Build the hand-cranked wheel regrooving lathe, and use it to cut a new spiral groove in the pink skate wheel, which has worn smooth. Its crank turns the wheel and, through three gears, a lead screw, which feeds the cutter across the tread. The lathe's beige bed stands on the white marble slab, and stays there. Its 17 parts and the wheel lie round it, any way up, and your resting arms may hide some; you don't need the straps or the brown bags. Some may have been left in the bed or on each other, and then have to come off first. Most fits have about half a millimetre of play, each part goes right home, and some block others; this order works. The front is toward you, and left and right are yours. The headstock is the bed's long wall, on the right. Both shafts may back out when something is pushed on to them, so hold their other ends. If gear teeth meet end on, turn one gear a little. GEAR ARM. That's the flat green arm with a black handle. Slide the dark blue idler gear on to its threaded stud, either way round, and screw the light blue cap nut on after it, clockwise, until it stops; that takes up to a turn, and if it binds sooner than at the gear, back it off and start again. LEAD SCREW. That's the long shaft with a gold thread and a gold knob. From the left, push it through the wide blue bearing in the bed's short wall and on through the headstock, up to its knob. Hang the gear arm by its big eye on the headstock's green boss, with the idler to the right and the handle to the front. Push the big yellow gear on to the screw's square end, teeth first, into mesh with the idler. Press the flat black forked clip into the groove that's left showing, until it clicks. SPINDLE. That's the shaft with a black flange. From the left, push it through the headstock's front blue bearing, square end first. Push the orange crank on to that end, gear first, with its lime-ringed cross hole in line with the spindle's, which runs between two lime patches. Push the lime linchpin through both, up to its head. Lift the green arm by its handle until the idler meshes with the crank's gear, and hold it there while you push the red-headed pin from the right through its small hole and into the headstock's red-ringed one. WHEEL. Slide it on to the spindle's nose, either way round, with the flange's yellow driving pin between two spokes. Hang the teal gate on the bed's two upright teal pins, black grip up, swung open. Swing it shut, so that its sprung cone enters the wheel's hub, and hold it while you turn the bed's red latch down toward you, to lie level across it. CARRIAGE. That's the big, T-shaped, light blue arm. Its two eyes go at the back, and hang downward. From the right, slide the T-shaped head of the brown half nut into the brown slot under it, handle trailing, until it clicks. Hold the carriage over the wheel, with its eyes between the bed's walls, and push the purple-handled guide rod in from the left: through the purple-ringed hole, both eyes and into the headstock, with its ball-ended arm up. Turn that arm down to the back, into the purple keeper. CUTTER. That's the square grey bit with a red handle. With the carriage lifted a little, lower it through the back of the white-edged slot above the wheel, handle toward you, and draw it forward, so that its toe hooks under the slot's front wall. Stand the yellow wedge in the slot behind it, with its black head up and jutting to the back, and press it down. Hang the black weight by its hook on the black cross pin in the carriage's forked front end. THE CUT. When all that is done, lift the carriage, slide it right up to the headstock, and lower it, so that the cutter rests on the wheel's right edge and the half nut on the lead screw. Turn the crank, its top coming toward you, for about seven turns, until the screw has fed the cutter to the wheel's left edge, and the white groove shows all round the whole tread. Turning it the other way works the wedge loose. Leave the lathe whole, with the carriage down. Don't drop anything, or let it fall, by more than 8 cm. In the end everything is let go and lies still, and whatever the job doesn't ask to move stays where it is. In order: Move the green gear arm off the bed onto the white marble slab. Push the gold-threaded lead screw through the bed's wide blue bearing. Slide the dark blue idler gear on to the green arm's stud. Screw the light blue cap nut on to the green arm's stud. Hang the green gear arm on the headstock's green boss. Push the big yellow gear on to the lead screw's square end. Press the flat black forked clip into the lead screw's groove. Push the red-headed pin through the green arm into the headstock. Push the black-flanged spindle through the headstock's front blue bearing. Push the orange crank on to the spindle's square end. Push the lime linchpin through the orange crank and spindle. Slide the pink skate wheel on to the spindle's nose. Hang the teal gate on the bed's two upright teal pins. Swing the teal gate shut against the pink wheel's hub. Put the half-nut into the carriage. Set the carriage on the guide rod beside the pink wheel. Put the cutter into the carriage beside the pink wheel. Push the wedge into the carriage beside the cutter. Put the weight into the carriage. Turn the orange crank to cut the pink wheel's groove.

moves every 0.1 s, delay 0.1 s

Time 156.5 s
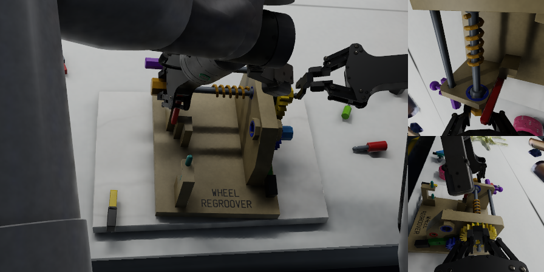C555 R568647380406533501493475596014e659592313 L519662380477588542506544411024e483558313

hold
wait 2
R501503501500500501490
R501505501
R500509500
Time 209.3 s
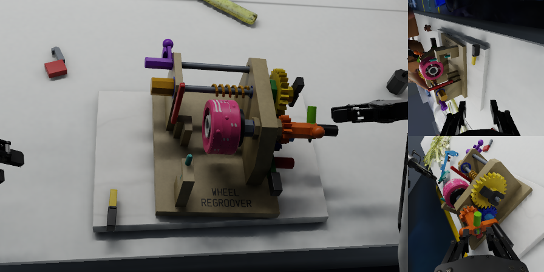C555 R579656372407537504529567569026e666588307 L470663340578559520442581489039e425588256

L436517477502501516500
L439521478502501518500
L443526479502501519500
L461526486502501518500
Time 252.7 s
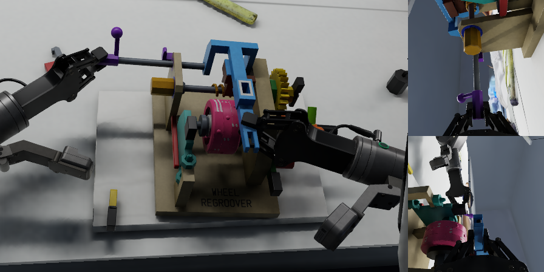C555 R541646357404502527500400507012e665604302 L498661392572490569499599516016e444611290

L530500502
L526499503
L518499502
L511499502
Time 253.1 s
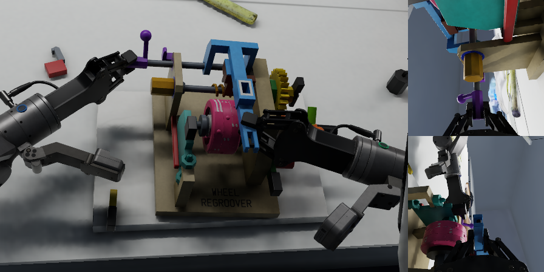C555 R541646357404502527500400507012e665604302 L509661392572490568499599516016e446612291

L505499502
L505499502
L504500502
L504500502
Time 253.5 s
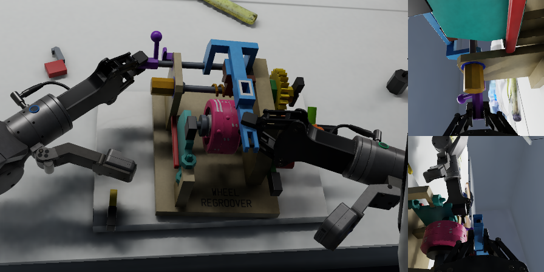C555 R541646357404502527500400507012e665604302 L512661392572490568499599516016e447612292

L504500502
L505500501
L507500501
L507500501
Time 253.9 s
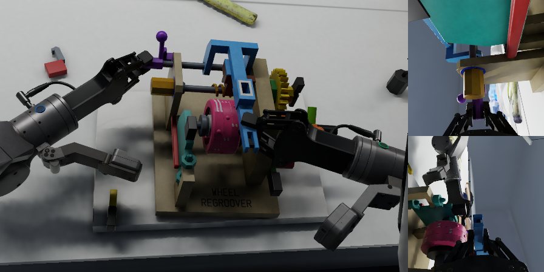C555 R541646357404502527500400507012e665604302 L514661393572490568499599516016e447612292

L504500501
hold
hold
hold
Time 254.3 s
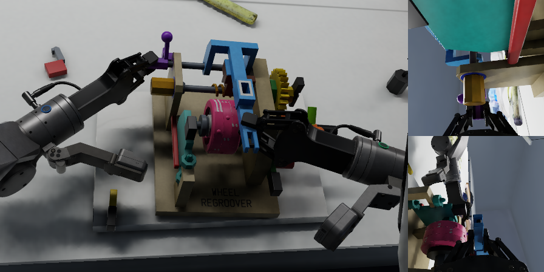C555 R541646357404502527500400507012e665604302 L516661393572490568499599516016e448612293

hold
L502500501
L505500501
L507500501
L506500501
L503500501
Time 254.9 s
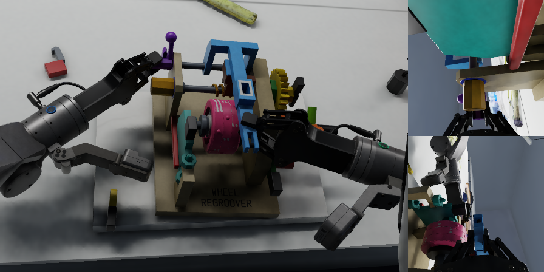C555 R541646357404502527500400507012e665604302 L517661393572490569499599516016e448612293

L502500500
L502500500
L502500500
L502500500
L502500500
L502500500
L502500500
L502500500
L502500500
L502500500
L502500500
L502500500
L502500499492501500490
L503500498484501499490
L503500498481502499490
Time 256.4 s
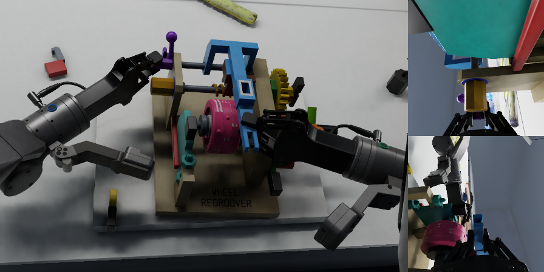C555 R541646357404502527500400507012e665604302 L517661393572494569500600508016e447611292

L503500498481502499490
L503500498481501499490
L503500498480501499490
L503500498481501499490
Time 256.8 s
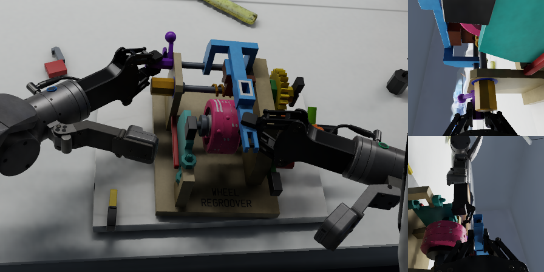C555 R541646357404502527500400507012e665604302 L517661393572512568502598480016e442604290

L503500497481501499490
L503499497481501499490
L503499498481502499490
L503499498481502498490e500494501
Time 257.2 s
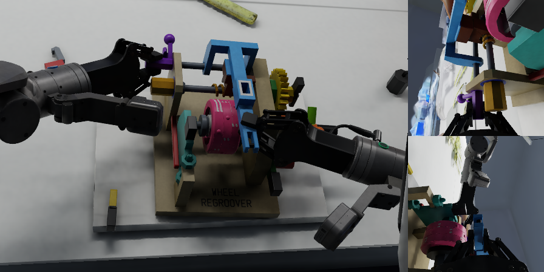C555 R541646357404502527500400507012e665604302 L517662393572530562504588453016e440599290

L503499498482501498490e501496502
L502499499482501498490
L501500500482501499490
L501500500490501500490
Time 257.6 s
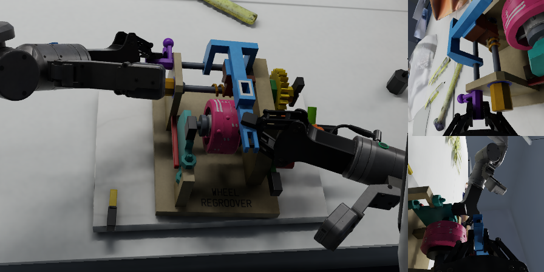C555 R541646357404502527500400507012e665604302 L517662392574544552506572431016e440596291

hold
hold
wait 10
L502500500500500500514
L502500500500500500508
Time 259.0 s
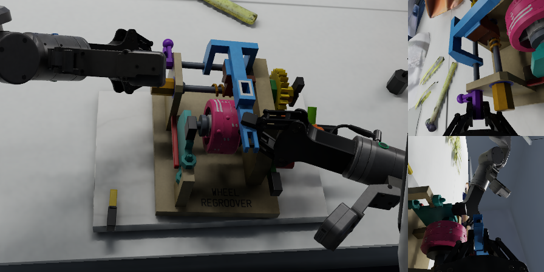C555 R541646357404502527500400507012e665604302 L517662392574547549505568427016e441595292

L502500500500500500506
L502500498
L497497495
L492494492
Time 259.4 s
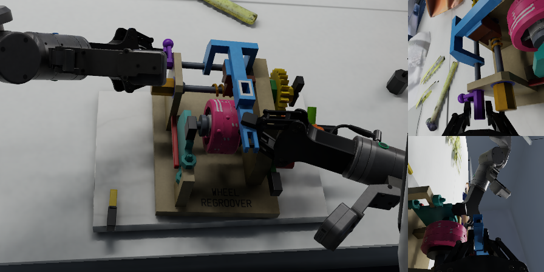C555 R541646357404502527500400507012e665604302 L517662392573547549505568427023e441595292

L488491491
L482492493
L477495496500501508500
L475498499500503515500
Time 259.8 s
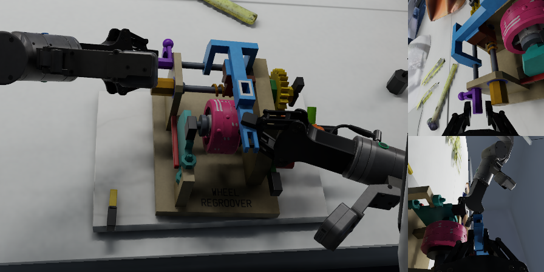C555 R541646357404502527500400507012e665604302 L514659388574547547503568427023e438593289

L468504505500508526524
L461508511500511534524
L456512522501513537516
L454518526502514537500e525490529
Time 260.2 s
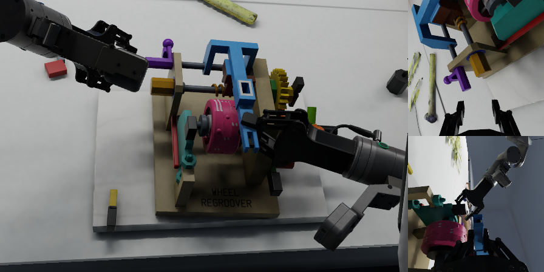C555 R541646357404502527500400507012e665604302 L503663389557574536466562429045e441586293

L453525528502513537500e530497531
L456528529501512536500
L462530526500513536500
L465530524501513537500
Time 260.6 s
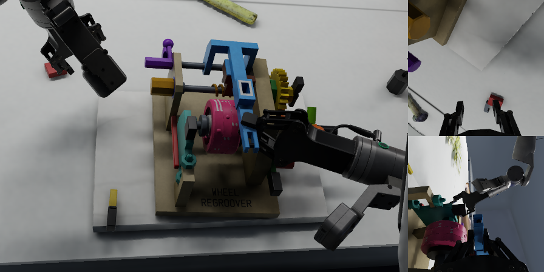C555 R541646357404502527500400507012e665604302 L487673399519594529425533443046e454584305

L475526515500510530500
L482522507500507523500
L487511504500503512500
L492505501500500503500
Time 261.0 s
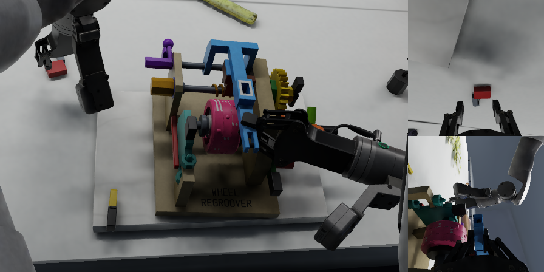C555 R541646357404502527500400507012e665604302 L480683404487595529411501455046e467586313

L492499502
L493500502
L494500502
L494500502
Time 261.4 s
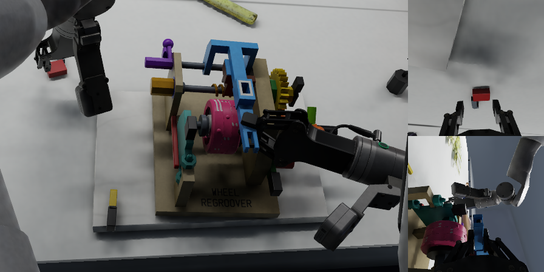C555 R541646357404502527500400507012e665604302 L479683404486595529410500456046e468586314

L495500501
L496500500
L498500500
hold
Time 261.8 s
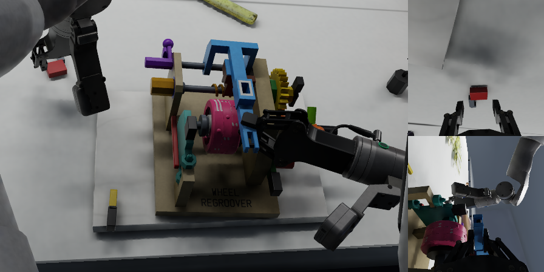C555 R541646357404502527500400507012e665604302 L478683404485594529411500455046e468587314

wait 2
L499508503
L497516505
L496519504
L496517504
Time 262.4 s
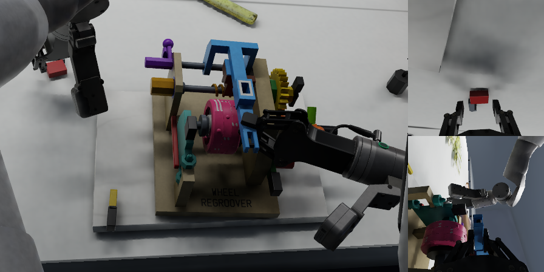C555 R541646357404502527500400507012e665604302 L477687406486594530411501455046e469589314

L498509502500499501460
L500503500500499501460
L501500500500500500466
L501500500500500500470
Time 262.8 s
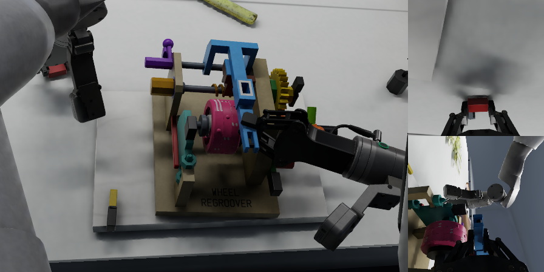C555 R541646357404502527500400507012e665604302 L476690406484594530411500454031e472592315

L501500500500500500470
L501500500500500500470
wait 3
L506486497496496493490
L512472494492493486490
L518453493490488481490
L523446488488485479490
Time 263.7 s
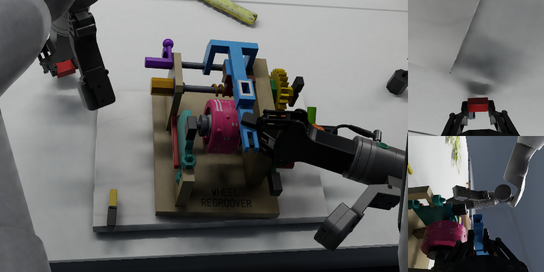C555 R541646357404502527500400507012e665604302 L481684403496598520415507448031e471590315

L532444485488484478490
L535446481488484479490
L538448479488485480490
L541451478489486480490
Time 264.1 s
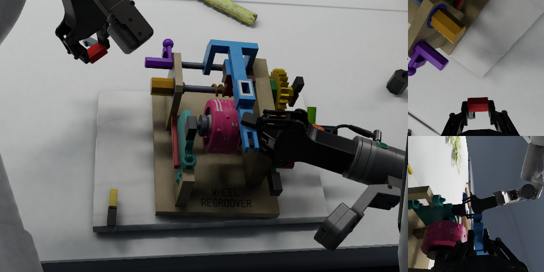C555 R541646357404502527500400507012e665604302 L495663394523597502434518427031e468584314

L543453476489486480490
L542454475489486481490
L541457474488486483490
L545459472488486481490
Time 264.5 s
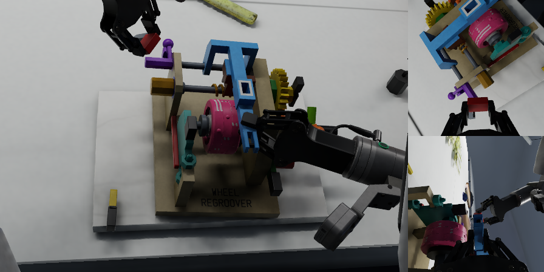C555 R541646357404502527500400507012e665604302 L514644384551586494457519412031e461577310

L548461471487484478490
L549464469486483475490
L546476471485482473490e472511478
L542487473484482472490e473520477
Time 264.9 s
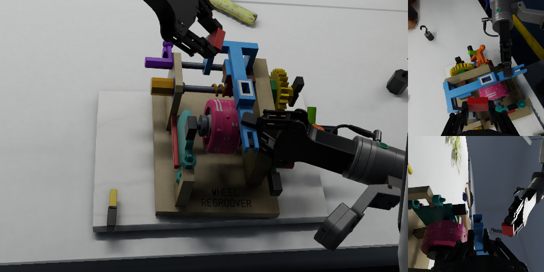C555 R541646357404502527500400507012e665604302 L534629373578562495485511402031e451577303

L527503480486485477490
L517511486488488481490
L507508494494493490490
L502504497498498497490
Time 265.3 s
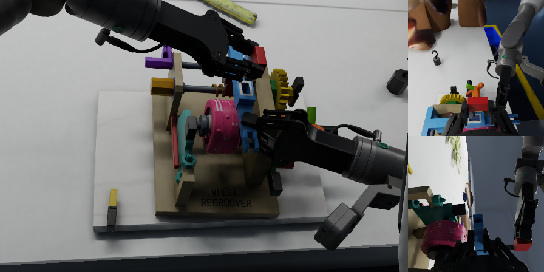C555 R541646357404502527500400507012e665604302 L545629366593536504506494400031e444585296

L500498501
hold
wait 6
L498501499
L498503498501500500490
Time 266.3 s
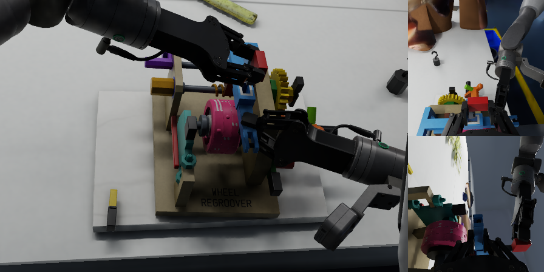C555 R541646357404502527500400507012e665604302 L545629366594534505507493401031e443587296

L499506498
L500509498
L499508499
L498505499
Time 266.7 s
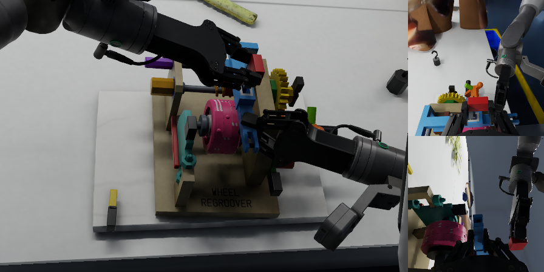C555 R541646357404502527500400507012e665604302 L545631366594534505507494400031e443587295

L501503499
L503503499
L501504499
L498504498
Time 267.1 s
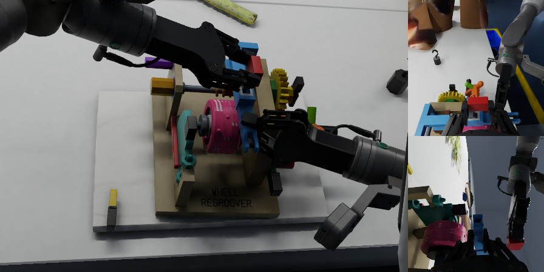C555 R541646357404502527500400507012e665604302 L545631366594534505508494400031e443588295

L499506499
L500509499
L500509499
L500505500
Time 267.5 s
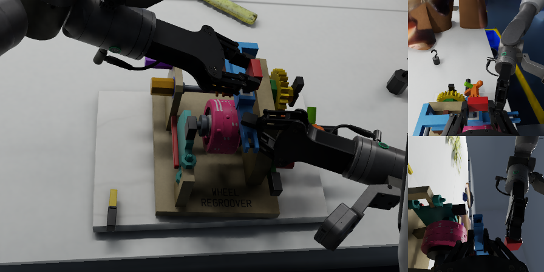C555 R541646357404502527500400507012e665604302 L545633365594533505507494400031e443588295

L500502500
L500502500
L500502500
L500502500
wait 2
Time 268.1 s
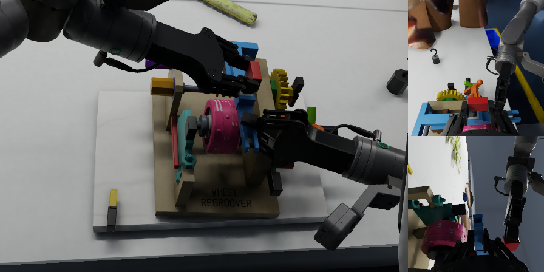C555 R541646357404502527500400507012e665604302 L545633365594534505507494400031e443589295

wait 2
L500508499
L500516499
L500516498
L500511499
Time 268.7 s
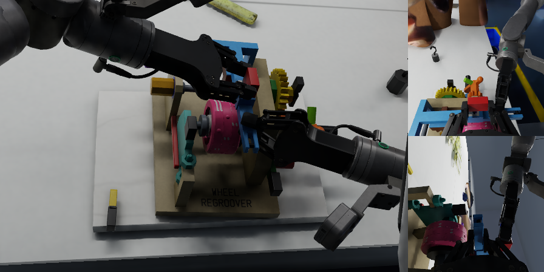C555 R541646357404502527500400507012e665604302 L545637365594534505507494400031e443590296

L500505500
L500502500
hold
hold
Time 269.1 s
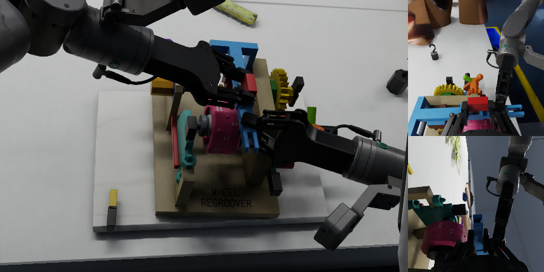C555 R541646357404502527500400507012e665604302 L545639365594534505507494400031e443591296

L500500497
L500500495
L500500494
L500500494
L500500496
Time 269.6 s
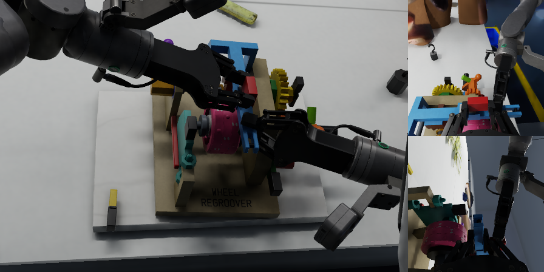C555 R541646357404502527500400507012e665604302 L545639364594534505507494400031e443590295

hold
hold
hold
L500500500500500500514
L500500501500500500507
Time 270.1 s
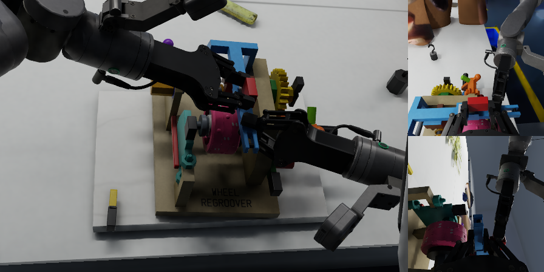C555 R541646357404502527500400507012e665604302 L545639364594534505508494400031e442590295

L500500501500500500506
L500499502
L493496501
L486494501
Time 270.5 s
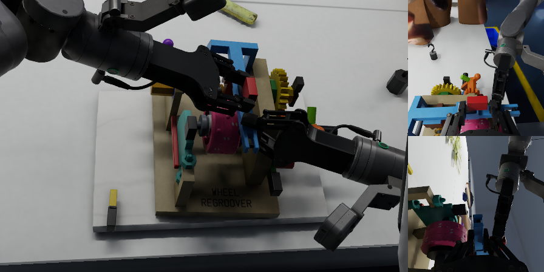C555 R541646357404502527500400507012e665604302 L544639363594534505507494400038e442590294

L482492502
L483492501
L482495497501489500500
L480499493501478501500
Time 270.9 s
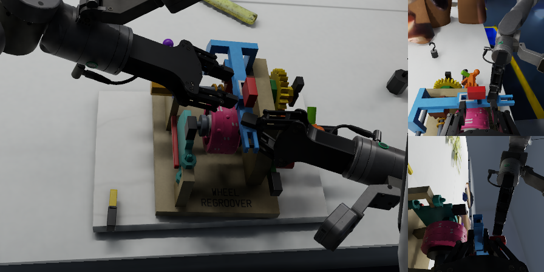C555 R541646357404502527500400507012e665604302 L538637363594534508511494401038e439589289

L475514477500469501490
L472526466501464501490
L471540455499465501493
L474544452498468500500
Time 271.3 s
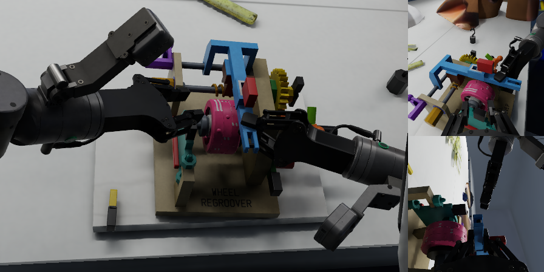C555 R541646357404502527500400507012e665604302 L526644357579536550555498416029e428589266

L475549454498469500500
L477551456498470500500
L482550460497472500500
L485548464497474500500e507535514
